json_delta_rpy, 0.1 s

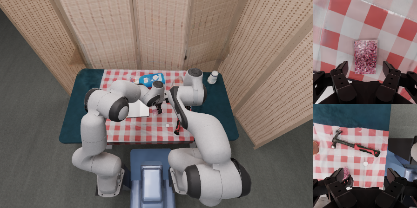R 338 -251 312, 1 0 -100, -100 -2 -1, 85. L 463 -86 53, 0 0 -100, -96 -29 0, 68. Camera -198 -43 1251, 51 -2 -86, -3 -100 1

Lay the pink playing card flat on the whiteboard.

{"left": {"position": {"x": -0.1, "y": 0.0, "z": -6.9}}}
